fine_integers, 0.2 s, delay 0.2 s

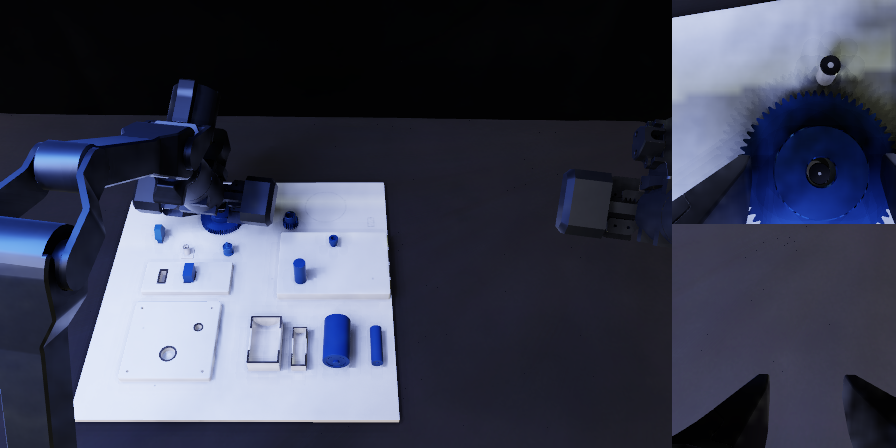R 332 -301 212, 69 -11 -71, -16 -99 0, 27. L 487 188 31, 45 -6 -89, -13 -99 0, 47. Camera -117 2 705, 65 2 -76, 2 -100 0
33159,-30094,21166,28418,-2276,11643,2734,48700,18812,3117,30170,-1917,7305,4693

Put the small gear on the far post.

33145,-30084,21161,28420,-2275,11649,2824,47443,12973,5582,29659,-3748,7341,4710
